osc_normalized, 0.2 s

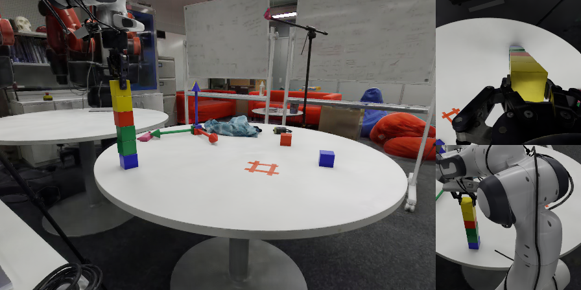R 497 175 280, 0 0 -100, 24 97 0, 50. Camera 25 -567 324, 77 57 -28, 59 -81 1

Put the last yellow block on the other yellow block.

[0.002, 0.002, 0.000, 0.005, 0.008, 0.001, -0.76]
